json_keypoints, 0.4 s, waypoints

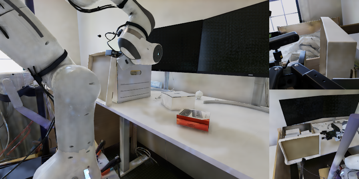R 273 298 302, -10 100 3, 98 10 -17, 88. Camera -60 -428 253, 54 82 -19, 83 -55 0
{"arm": {"points": [284.5, 178.5, 298.1, 220.4, 292.5, 310.9, 325.8, 303.2, 292.5]}}

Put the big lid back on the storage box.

{"arm": {"points": [286.9, 189.6, 299.7, 251.8, 307.2, 305.2, 304.0, 311.2, 296.1]}}
